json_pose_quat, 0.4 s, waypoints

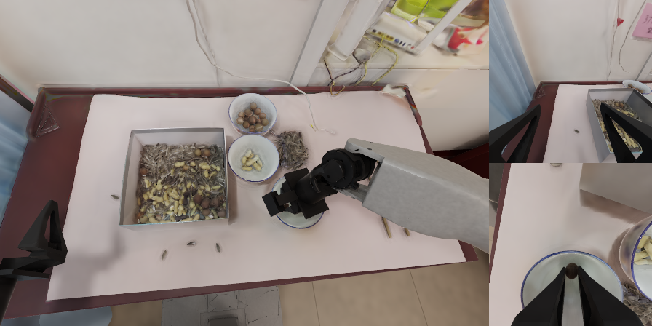R 404 -158 65, -11 27 -96, 95 32 -1, 19. L 378 295 244, 99 1 -14, 1 -100 0, 89. Camera 298 3 603, 38 -11 -92, -6 -99 10
{"right": {"position": [0.404, -0.158, 0.065], "rotation": [0.124, -0.576, -0.804, -0.080], "gripper": 0.019}, "left": {"position": [0.378, 0.295, 0.244], "rotation": [0.002, -0.755, -0.002, -0.655], "gripper": 0.089}}

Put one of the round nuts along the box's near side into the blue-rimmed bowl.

{"right": {"position": [0.403, -0.172, 0.040], "rotation": [0.117, -0.573, -0.807, -0.079], "gripper": 0.016}, "left": {"rotation": [0.002, -0.755, -0.003, -0.655]}}
